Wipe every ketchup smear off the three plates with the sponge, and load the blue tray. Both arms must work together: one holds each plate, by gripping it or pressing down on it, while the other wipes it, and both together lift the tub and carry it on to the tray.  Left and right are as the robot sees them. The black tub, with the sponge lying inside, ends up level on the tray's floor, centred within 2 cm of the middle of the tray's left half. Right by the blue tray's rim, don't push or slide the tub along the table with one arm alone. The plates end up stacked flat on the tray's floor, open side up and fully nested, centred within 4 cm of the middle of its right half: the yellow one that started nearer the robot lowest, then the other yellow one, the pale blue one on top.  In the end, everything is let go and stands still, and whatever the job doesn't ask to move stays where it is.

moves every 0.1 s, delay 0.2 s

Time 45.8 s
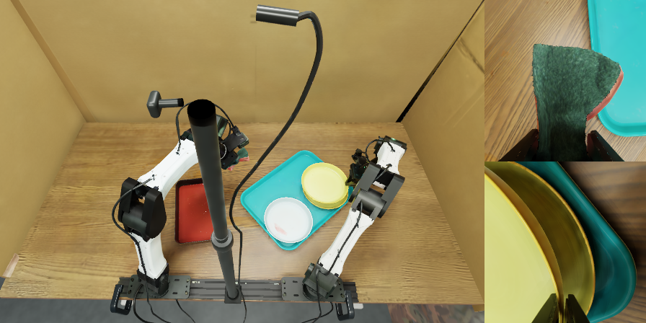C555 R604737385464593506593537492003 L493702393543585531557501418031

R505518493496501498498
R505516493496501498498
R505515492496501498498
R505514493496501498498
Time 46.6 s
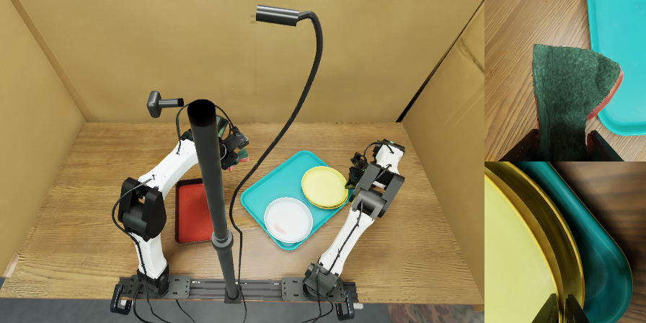C555 R604741384465593503593536491003 L493702393543585531557501418031

hold
hold
hold
hold
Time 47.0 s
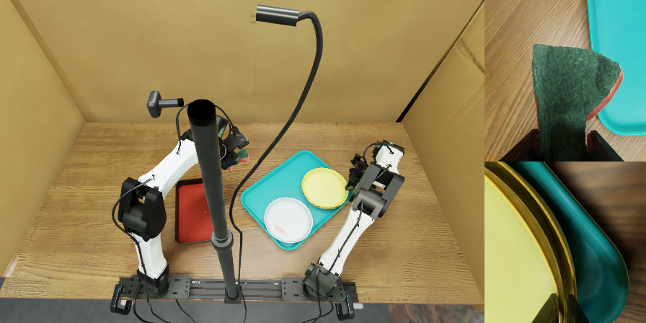C555 R605742383465594502593535490003 L493702393543585531557501418031

R500499501500500500528
R500499501501500500528
R500499501501500500518
hold
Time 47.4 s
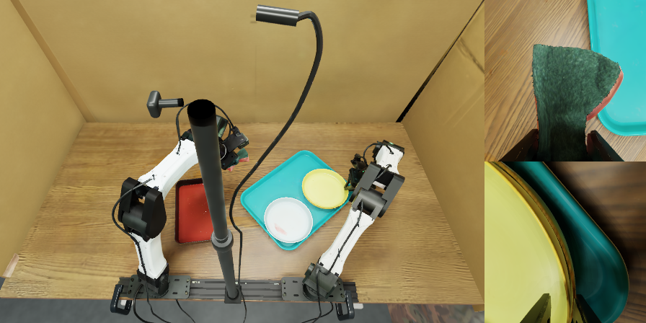C555 R605742383465594502593535490029 L493702393543585531557501418031

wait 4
R498504500500500502500
R498509500500499503500
R497514500500499504495
R497518500500500505495
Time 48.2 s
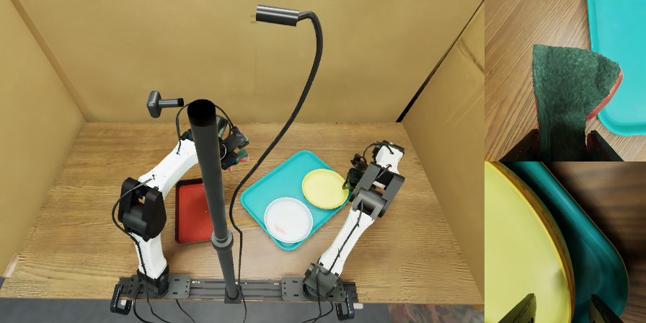C555 R605742384465593503593536490030 L493702393543585531557501418031

R497514499500499504492
R497508499500499503495
R498504500
R499503500
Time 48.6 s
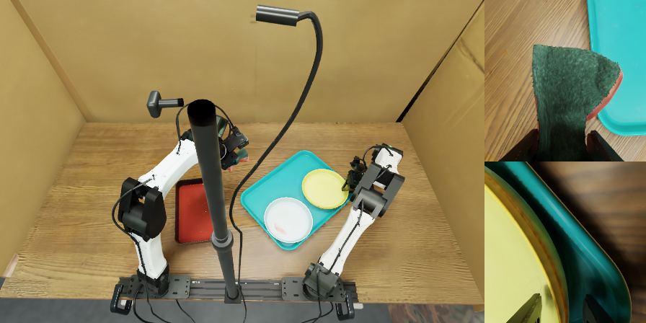C555 R604746383462592503592538488021 L493702393543585531557501418031

R499503500
R499503500
R499503500500499501495
R500502500500499501495
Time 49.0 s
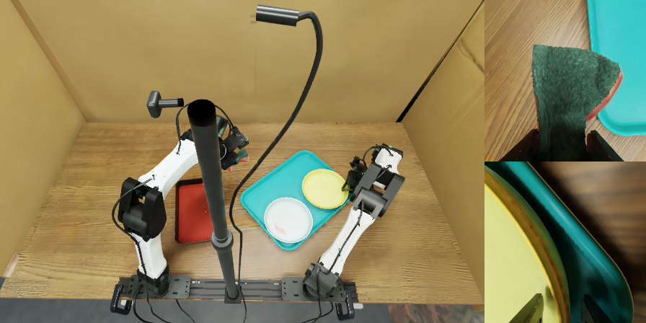C555 R604747384461592503591539489021 L493702393543585531557501418031

hold
hold
hold
hold
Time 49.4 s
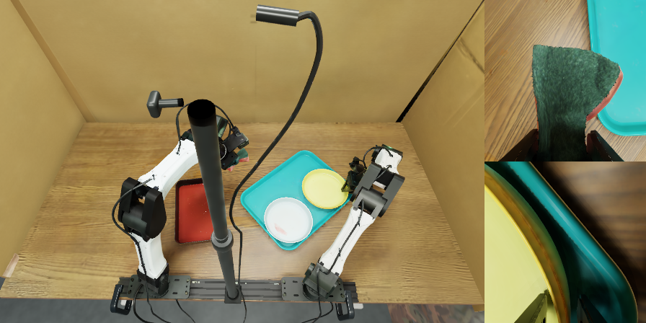C555 R604747384460592503591540490017 L493702393543585531557501418031

R502500501500500499484
R502500501500500499484
R502500500500500499495
R502500501500500499495
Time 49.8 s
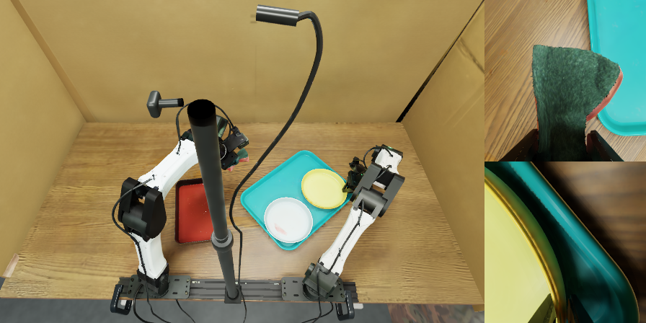C555 R604747384459591503591541490006 L493702393543585531557501418031

R502500500500500499495
R503492502500500500495
R503484504500500502495
R500479508501500503495
R496476512502500504495
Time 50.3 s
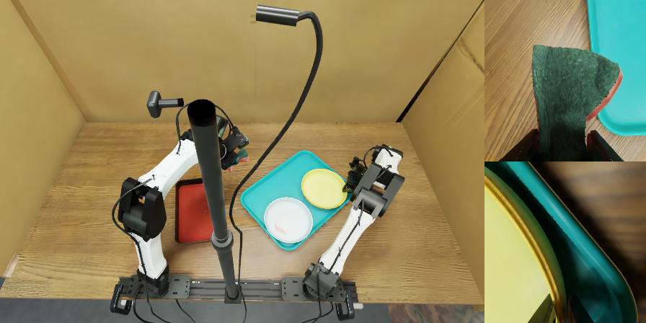C555 R604746384459591502590541490006 L493702393543585531557501418031

R486481517503501504495
R477487521503501503495
R477491517502502504495
R474493519502502504495
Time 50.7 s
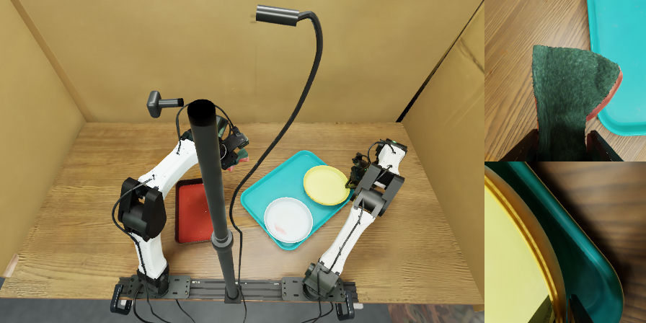C555 R605742386459591502591541490006 L493702393543585531557501418031

R476494518503503504495
R478494517503504503495
R480497514503503503495
R482499509501503504495
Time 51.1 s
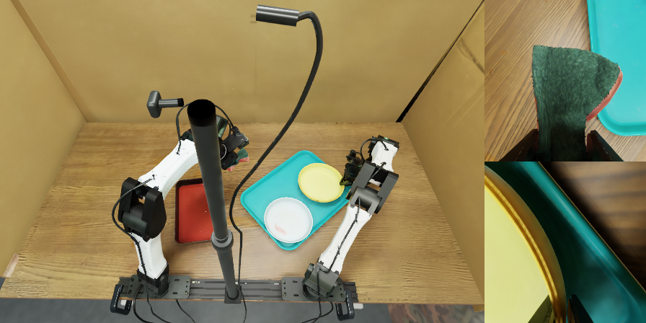C555 R600743391460591502591540490006 L493702393543585531557501418031

R484502504500503504495
R486501502500503505495
R486504500500502505495
R485505500500501504495
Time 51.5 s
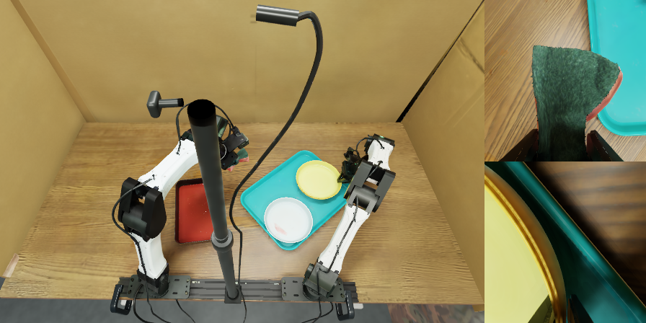C555 R599744393461592504591539490006 L493702393543585531557501418031

R485506499499501504495
R486505499499501504495
R487504499499501503495
R487503498499501503495
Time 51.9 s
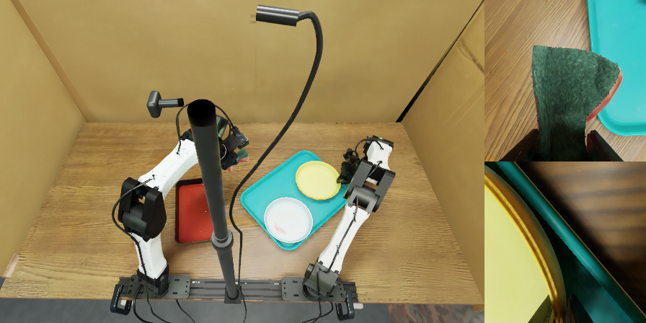C555 R599745393460592504591540490006 L493702393543585531557501418031

R488503498498501503495
R489502498
R489501498
R490501498
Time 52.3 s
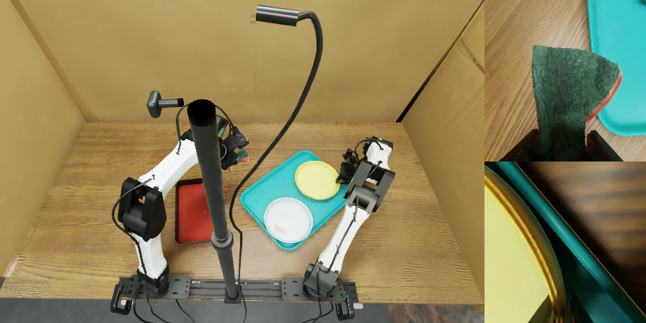C555 R598746394459591505591541489006 L493702393543585531557501418030

R494500499
R498498500
R500498499
hold
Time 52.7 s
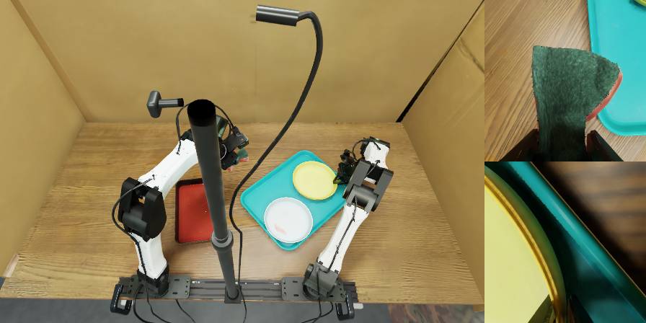C555 R596747393458591503590542488006 L493702393543585531557501418030

R500498500
R502497500
R502497500
R502498501
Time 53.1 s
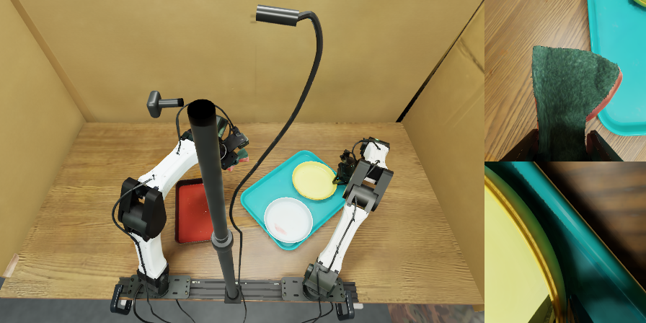C555 R595747393457590503590543488006 L493702393543585531557501418030

R502498501
R502498501
R501498501
R501498501
R501498500
R501498500
R501498500
R501498500
R501498500
R501498500
R501498500
R501498500501500499519
R501498500501500499519
R501498500500500500514
R500497502
R500497503
R501497503
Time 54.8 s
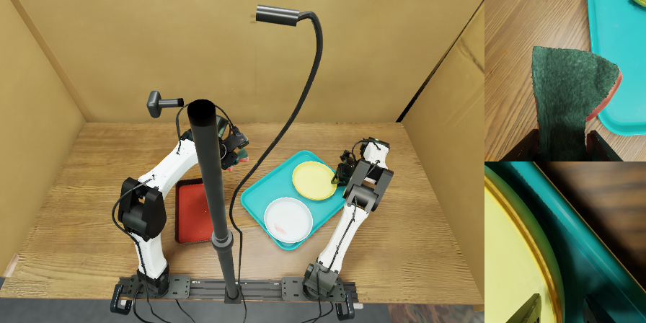C555 R596747393458591503590542488024 L493702393543585531557501418030

R504483504501500500507
R507468505501500500507
R509459506502500499511
R509457505503499499508
R498470491502494499500
R488482480503489499500
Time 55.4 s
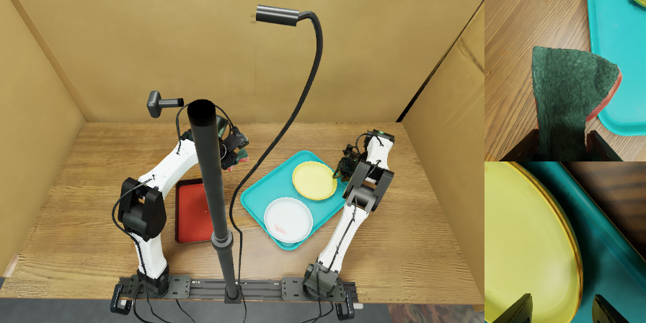C555 R596733393458591503590542488038 L493702393543585531557501418030

R480492472501487500500
R476498468500485500500
R472502467500484499500
R468505465499483499500
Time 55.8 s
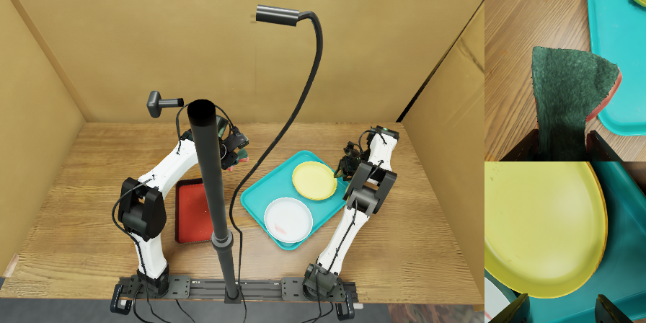C555 R592728386458591501591542496038 L493702393543585531557501418030

R468504465500482499500
R469504465500482500500
R470504464500483500500
R471507465499483500495
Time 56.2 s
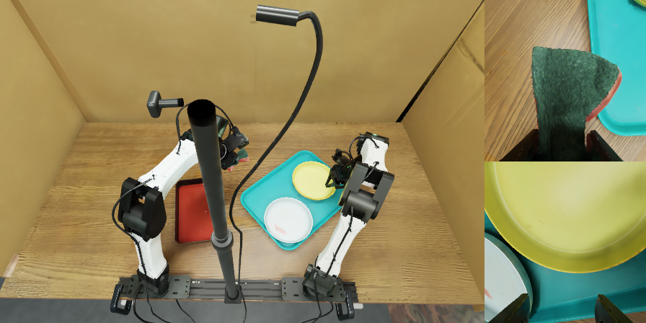C555 R581728376460591494591541511038 L493702393543585531557501418030

R473509468499485499495
R477510473499487500500
R481510476499489500500
R487513483499492500500
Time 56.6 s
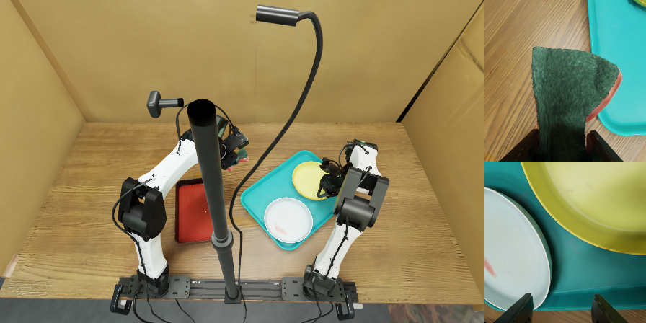C555 R572729366462592489589540524033 L493702393543585531557501418030

R490516488498494500500
R492517491498496500500
R493516492497497501500
R494515492497498501500
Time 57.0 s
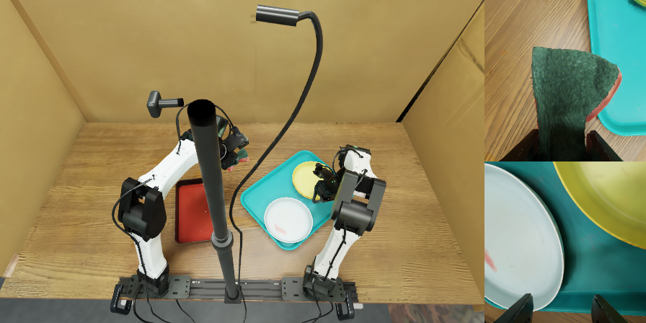C555 R569731364463592488587539529033 L493702393543585531557501418030

R494515492498498501500
R493516491497498501500
R493515491497498501500
R494511493497498501500
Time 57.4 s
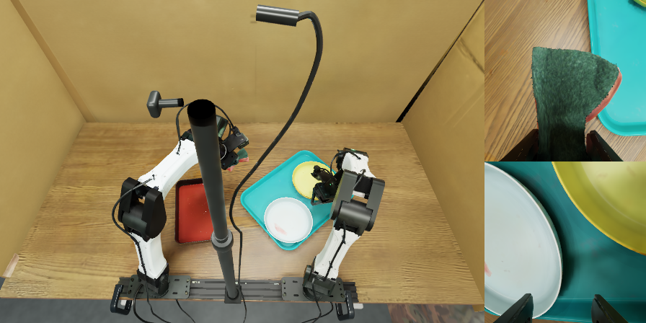C555 R568734363463592488587538530033 L493702393543585531557501418030

R495509493497499501500
R496508494497499501500
R496508494497499501500
R496507494497499501500
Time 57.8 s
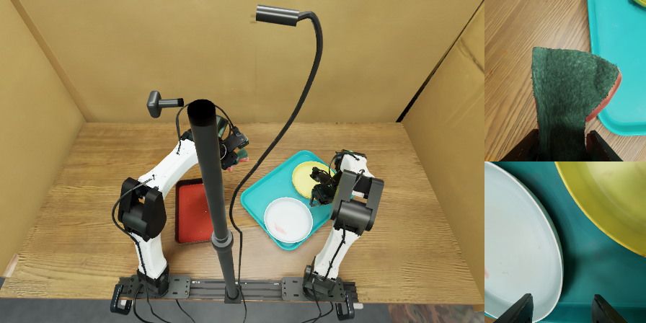C555 R568735363463592488587538531033 L493702393543585531557501418030

R496508494497499501500
R497507495497499501500
R498505496
R499505498
R499504498
